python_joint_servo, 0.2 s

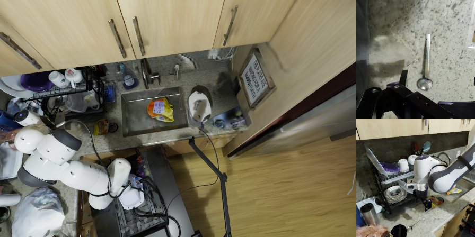R joints 38 12 -6 -128 1 140 -50, 461 282 317, 0 0 -100, -98 17 0, 89. Camera -156 -297 1464, 34 -15 -93, -40 -92 0
arm.servo_j([0.655, 0.202, -0.106, -2.236, 0.020, 2.436, -0.870])
arm.gripper.move(0.089)

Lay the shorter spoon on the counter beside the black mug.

finish()
